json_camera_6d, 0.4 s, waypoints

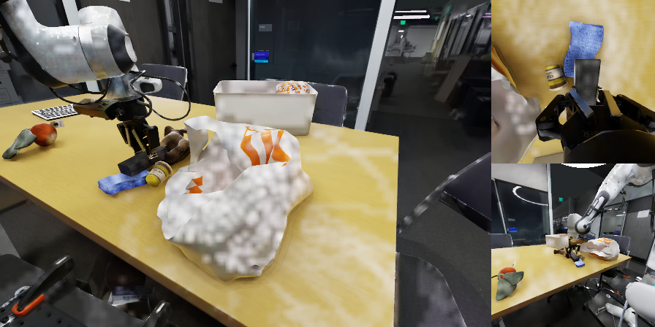R -274 -18 671, 10 87 48, -84 -18 51, 48. Camera 336, 1 -89 -46
{"arm": {"position": [-0.274, -0.018, 0.671], "rotation": [-0.534, 0.452, -0.715, -0.840, -0.183, 0.511], "gripper": 0.048}}

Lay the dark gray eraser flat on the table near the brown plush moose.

{"arm": {"position": [-0.274, -0.027, 0.667], "rotation": [-0.535, 0.451, -0.715, -0.839, -0.182, 0.513], "gripper": 0.008}}
